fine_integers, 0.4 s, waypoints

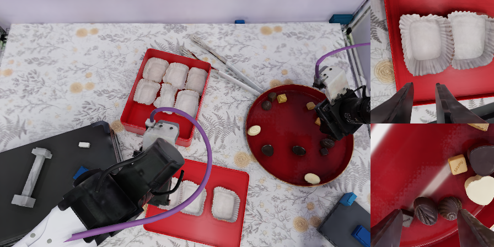R 381 -385 90, 36 21 -91, 64 -77 7, 46. L 231 44 142, 38 -24 -89, -29 -95 13, 17. Camera 146 -1 755, 34 -2 -94, -3 -100 1
38128,-38500,8970,-28087,-10447,-6455,4611,23091,4442,14152,28531,-3773,6283,1682

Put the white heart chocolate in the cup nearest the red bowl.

41296,-43481,5095,-30116,-6206,-2886,4500,24736,17607,20215,29098,-3946,7522,1740
